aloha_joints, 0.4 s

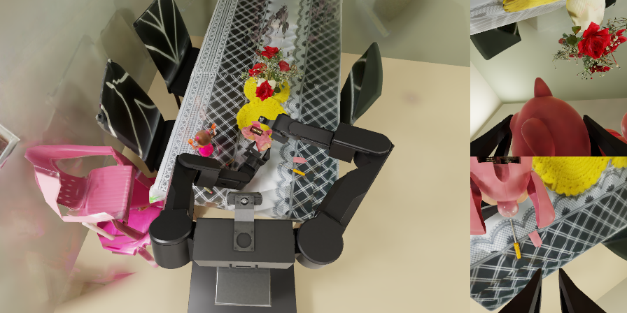R joints -90 36 98 -101 -65 -6 84, 491 -166 264, 35 -19 -92, 80 -44 40, 16. L joints 58 -6 -113 77 -110 -61 -27, 519 -86 133, 87 -48 6, 43 83 36, 66. Camera -160 4 1281, 47 3 -88, 3 -100 -2
[1.013, -0.108, -1.980, 1.352, -1.922, -1.056, -0.473, 0.66, -1.568, 0.633, 1.712, -1.761, -1.137, -0.113, 1.469, 0.16]

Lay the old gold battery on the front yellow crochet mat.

[1.013, -0.108, -1.980, 1.352, -1.922, -1.056, -0.473, 0.25, -1.605, 0.332, 1.737, -1.652, -1.165, -0.288, 1.530, 0.15]
